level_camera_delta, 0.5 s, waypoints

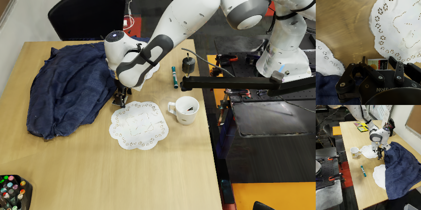R -137 943 790, 3 100 0, -29 1 -96, 76. Camera 951, 0 78 63, 100 0 0

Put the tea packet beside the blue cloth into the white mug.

R494502499499498504499
